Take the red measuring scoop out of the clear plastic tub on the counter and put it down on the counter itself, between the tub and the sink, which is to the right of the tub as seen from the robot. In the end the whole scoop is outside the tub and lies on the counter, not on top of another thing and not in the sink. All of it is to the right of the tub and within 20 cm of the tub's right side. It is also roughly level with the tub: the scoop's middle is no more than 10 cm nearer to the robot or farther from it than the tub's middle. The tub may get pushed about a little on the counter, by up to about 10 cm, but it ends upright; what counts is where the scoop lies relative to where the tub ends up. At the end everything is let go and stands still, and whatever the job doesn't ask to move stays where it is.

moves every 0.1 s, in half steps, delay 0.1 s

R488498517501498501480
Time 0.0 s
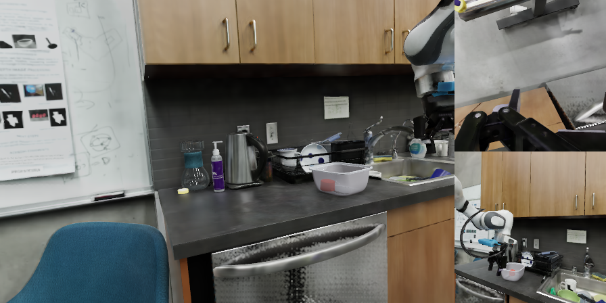C506 R647534415501597477400499494089e652424319

R475496534501496501480
R449494572510482507484
R426490605517468512493
R414490621525452518500
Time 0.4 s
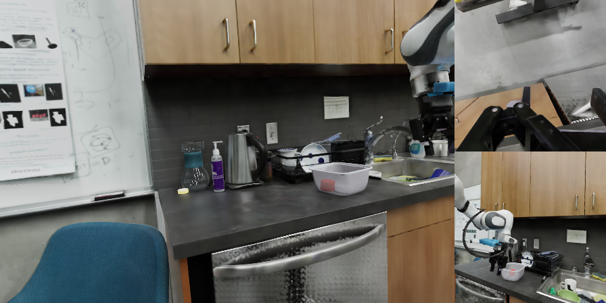C506 R643534420500598480401498489069e652424321

R412492626529440522500
R418494617532432525500
R425496611534430528500
R431496605534430528500
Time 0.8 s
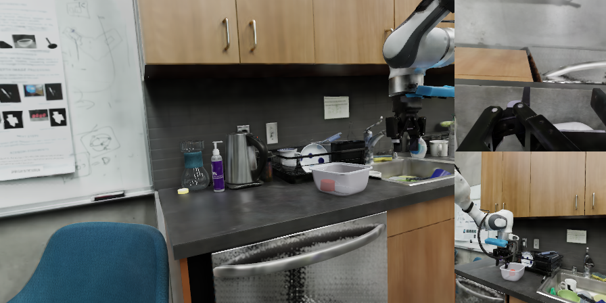C506 R630533437494600495409492459069e652422330

R434498602536430530500
R430500606537428528500
R428502611539428527500
R422510622536432524500
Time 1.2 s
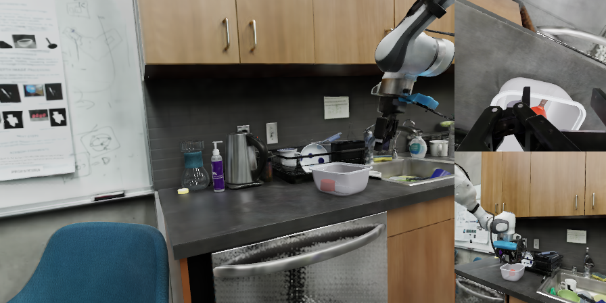C506 R618533453476596510434491425069e651422339

R416516633535436522500
R420522629525452515500
R429528623518466508500
R447526601511482500500
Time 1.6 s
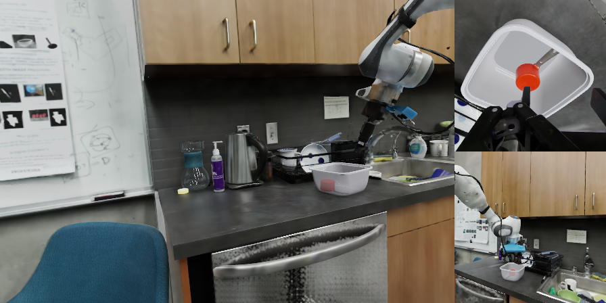C506 R607535468462591515457497410069e646423352

R459522582507490499500
R477512557506496500500
R487502539
R493494525
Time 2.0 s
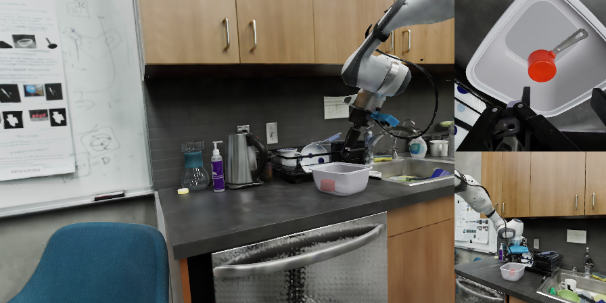C506 R602539476462591515461499408069e639425361

R497490517
R497490514
R498492513
R498494510
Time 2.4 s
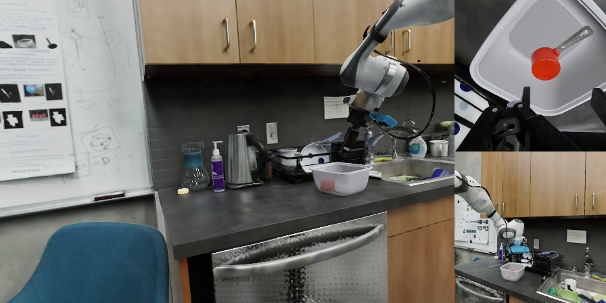C506 R602538477462591516461499408069e639425362

R498498507
R497500503
hold
hold
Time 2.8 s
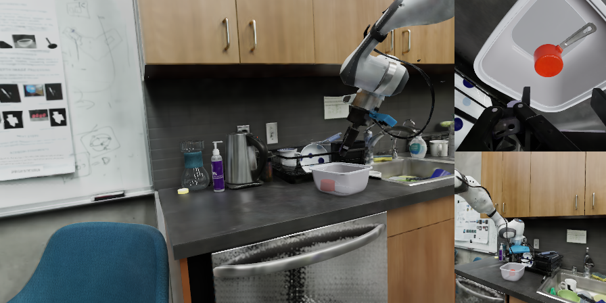C506 R602537478461591516461500408069e638425362

hold
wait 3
R494516503
R487534507499500499500
R476564509496498493500
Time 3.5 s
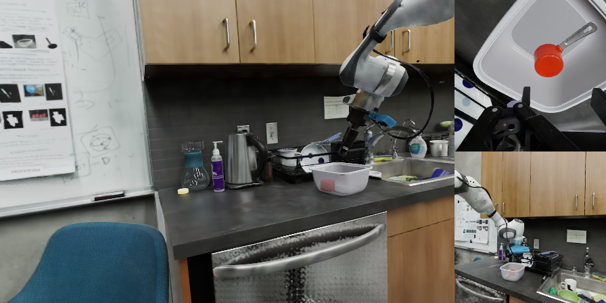C506 R601539478461590516461500408069e637426364

R467588514495498486500
R458604520493498484500
R454612524495500486500
R460604524496502490500
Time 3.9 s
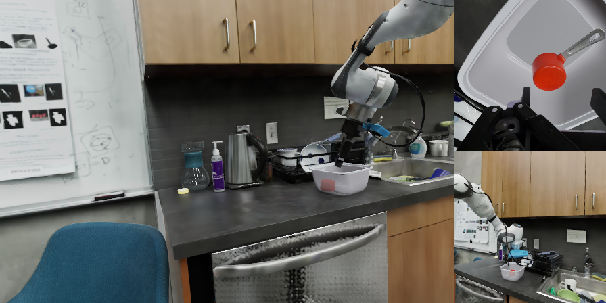C506 R596551479466593514462500407069e631429370

R467592523497502494500
R477568519
R482548516
R487532512
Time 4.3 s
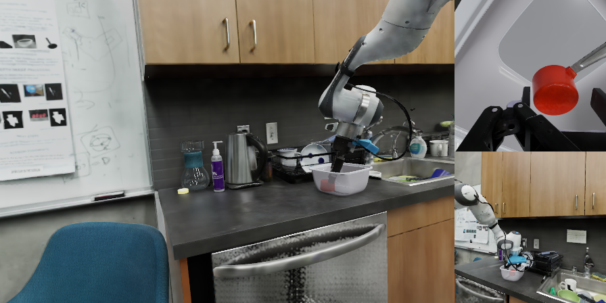C506 R592564481470594513461500408069e623435378

R490524510
R493514507
R496508504
R498502504
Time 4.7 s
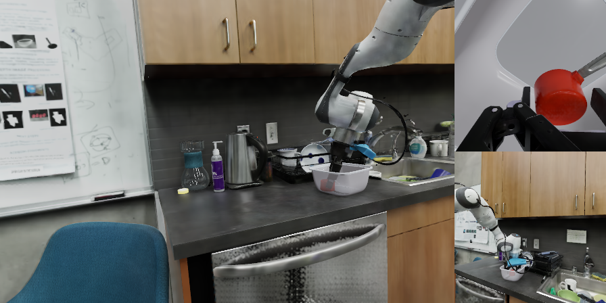C506 R591567482470594513461500408069e622437380

hold
hold
hold
hold
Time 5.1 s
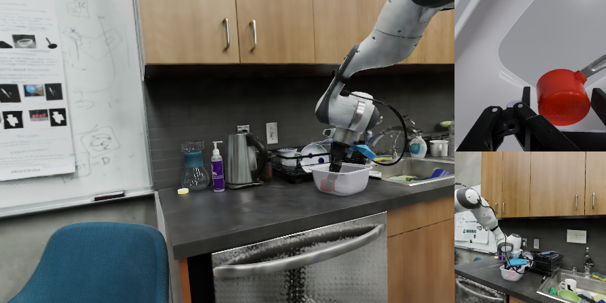C506 R591567483469594513461500408069e622437381

hold
hold
hold
hold
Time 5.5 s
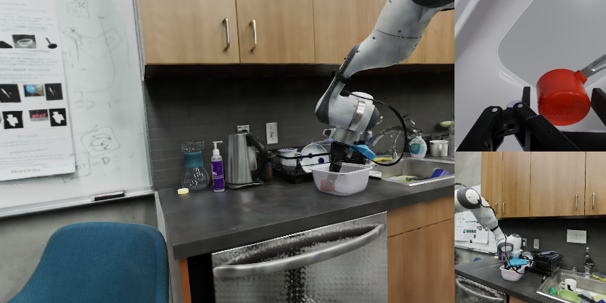C506 R591567483469594513462500408069e622437381

hold
R500500497500500500460
R500500497500500500460
R500500497500500500460
R500500497500500500460
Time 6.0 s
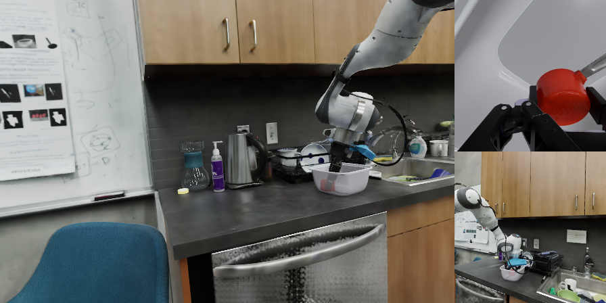C506 R591567483469594513462500408052e622437381

R500500497500500500460
R500500497500500500460
R500500497500500500460
hold
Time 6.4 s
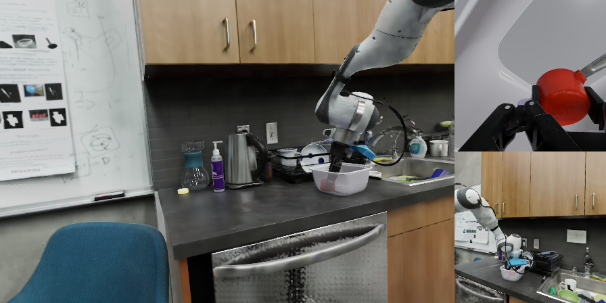C506 R591567483469594513461500408051e622437381

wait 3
R500484497
R500468497
R500438497
R500408497
R513384496
R524368494
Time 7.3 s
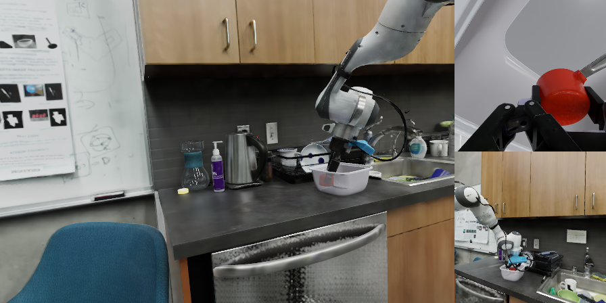C506 R590559484468594515462502407051e625434377

R540380496
R552396498494502500490
R550428498493502498490
R542450499493502496490
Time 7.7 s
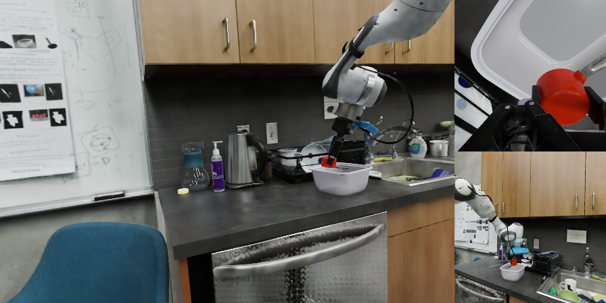C506 R595543485467593515462502407051e631429371

R528474498493502496490
R518486499493502496490
R511494498493502496490
R511494498493502496490
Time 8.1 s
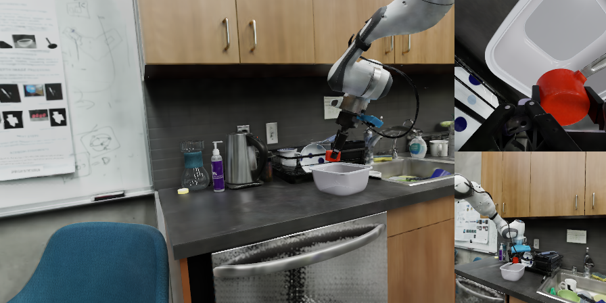C506 R598540485467593515462501407051e633428369

R511494500493502496490
R511494500495502494490
R510494502
R507496502
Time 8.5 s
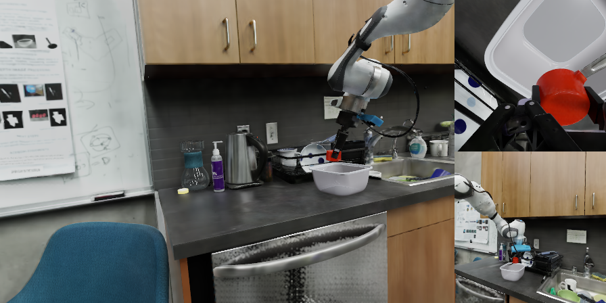C506 R598540485468594513462500407051e633428369

hold
hold
hold
hold
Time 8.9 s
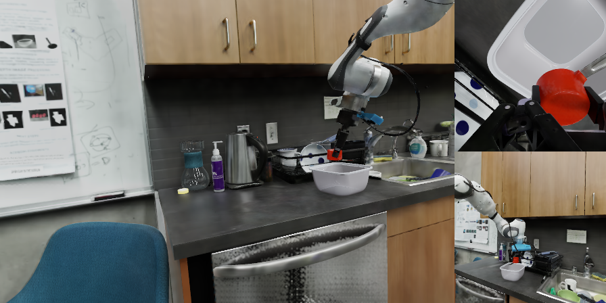C506 R599539485469594513462500408051e633428369

hold
R517500506
R535500511
R576498522501492501490
R605496531501486501490
R632498541501478501490
R641504549501474501490
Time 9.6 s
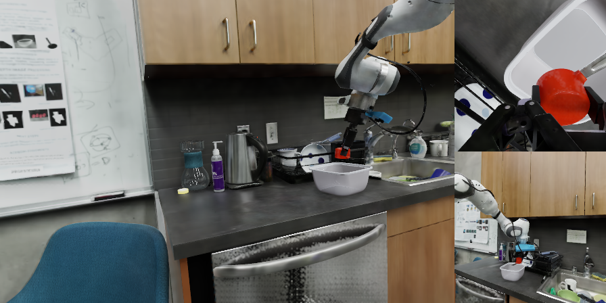C506 R613538487469595511465499406051e635429371

R628532550503474503490
R611560552503476503490
R575600545503482503490
R545628540503488503490
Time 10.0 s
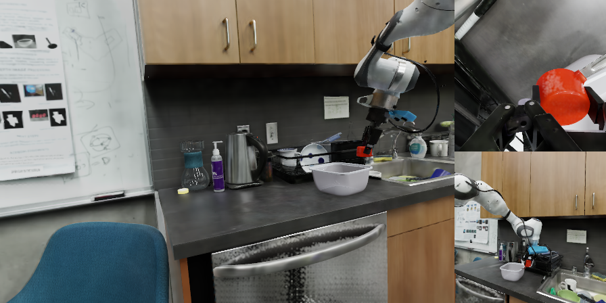C506 R634542492468595508474499403051e638432378

R514632530503492503490
R496626528503494503490
R491598528506496503490
R489572527507498502490
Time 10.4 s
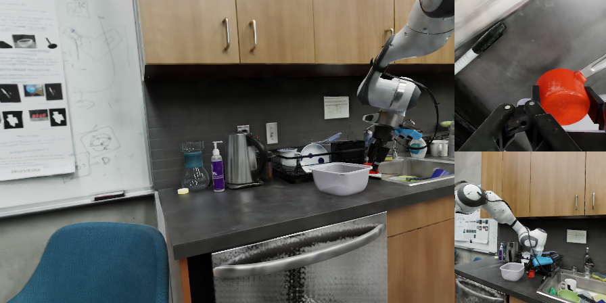C506 R637559492468595504477497403051e636438387

R493550525508498503490
R494536522508498503490
R495524521508498503490
R496516520508500503490
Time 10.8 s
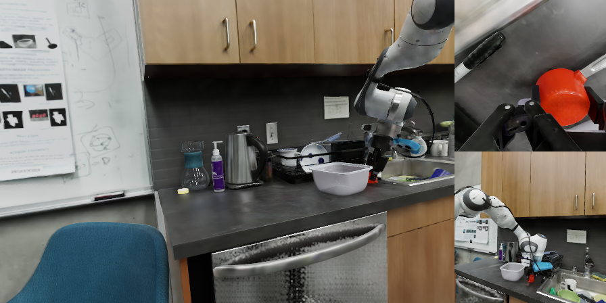C506 R637566493468595504478496403051e635442392

R495510518508500503490
R495508518508500503490
R494508517508500503490
R494508517508500503490
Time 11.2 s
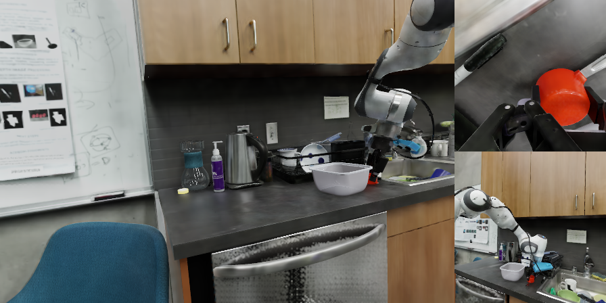C506 R637567494468595505478497403051e635442392

R495508513506500503490
R498508507
R501504504
hold
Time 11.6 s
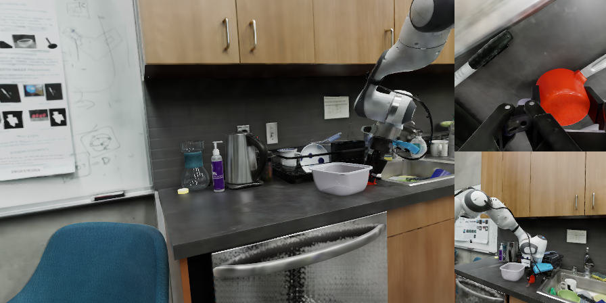C506 R636568495467594507478499403051e635443393

hold
hold
hold
hold
R499500499500500500529
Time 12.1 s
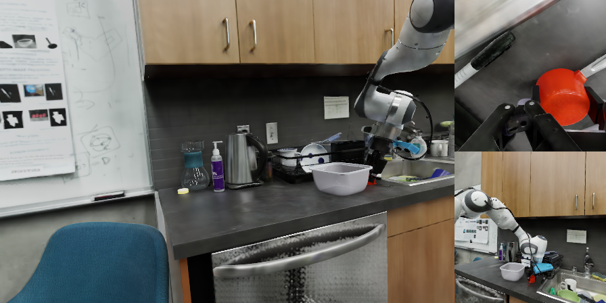C506 R636568496467594507478500403051e635443393

R499500499500500500529
R499500499500500500529
R499500499500500500521
R499500499500500500513
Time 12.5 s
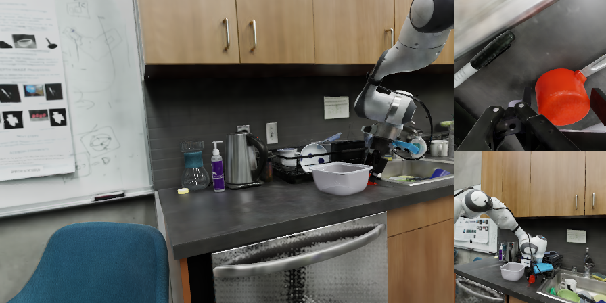C506 R636568496467594507478500403076e635443393

hold
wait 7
R501478499
R501456499
R504412499
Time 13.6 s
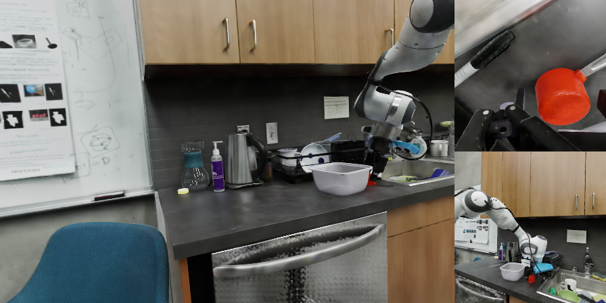C506 R636568496467594508478500402080e636442392

R506372495
R509354486
R512354481
R512384475
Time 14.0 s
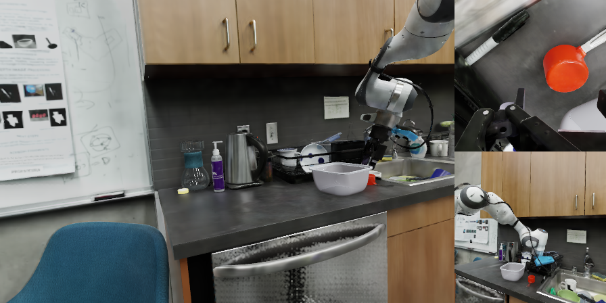C506 R637551498466593510478502402080e638438387

R511414473493502498500
R509452475492500497500
R506478478492500497500
R506492480493500496500
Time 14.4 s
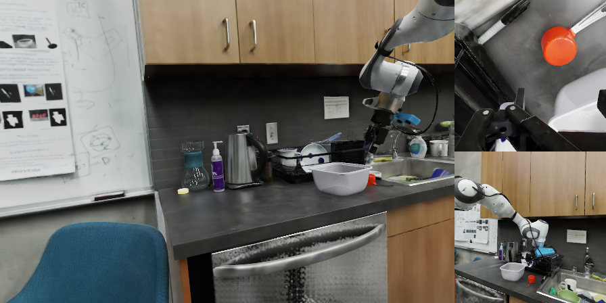C506 R637541498465593510478503402080e640434382

R508496482493502496500
R508496482493502496500
R508496482493502496500
R505494485493500496500
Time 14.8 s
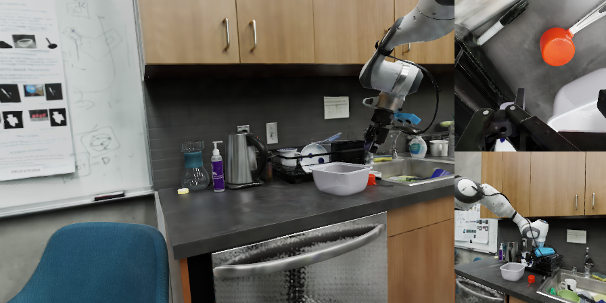C506 R638541497465593509478502402080e640434382

R502492487
R499492493
R499492499
R500496500
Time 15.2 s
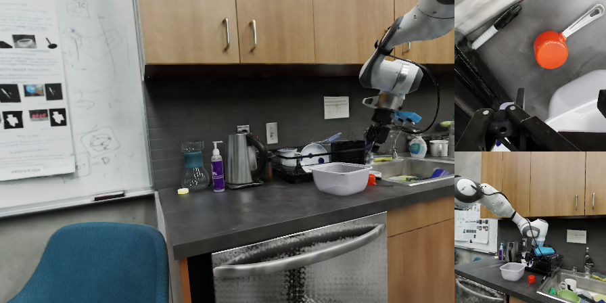C506 R638540495467594507478500402080e639434381

hold
hold
hold
hold
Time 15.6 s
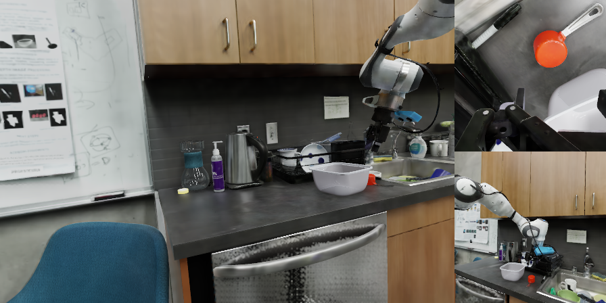C506 R638540495467594507478500402080e639434381

hold
hold
hold
hold
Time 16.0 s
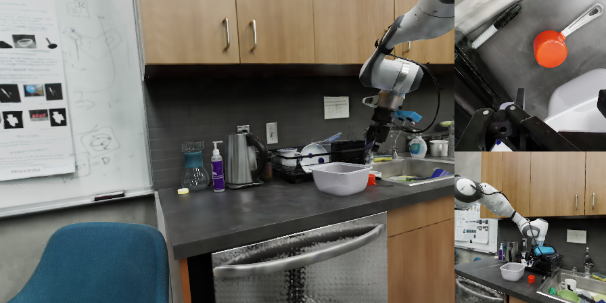C506 R638540495467594507478500402080e639434381

hold
hold
hold
hold
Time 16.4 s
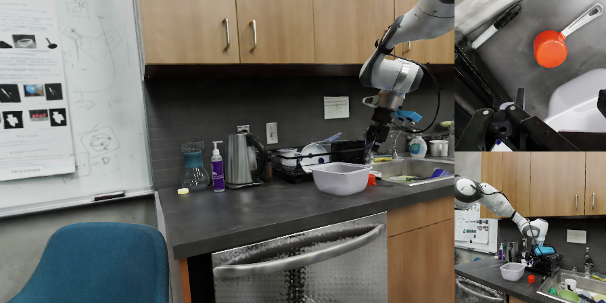C506 R638540495467594507478500402080e639434381

hold
hold
hold
hold
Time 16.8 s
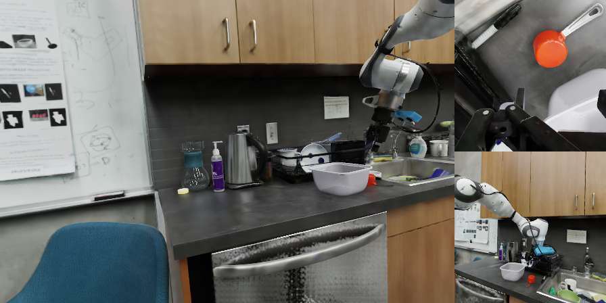C506 R638540495467594507478500402080e639434381

done
